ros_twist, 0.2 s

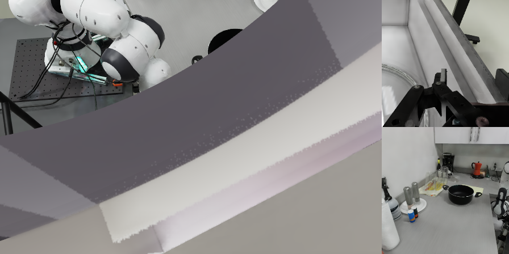R 74 -229 -224, -87 16 -46, 3 96 27, 64. Camera 366 -777 1100, 4 38 -92, 100 -9 0

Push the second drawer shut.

twist: {linear: {x: 0.001, y: 0.045, z: -0.045}, angular: {x: -0.01, y: -0.04, z: -0.07}}
gripper: {position: 0.064}
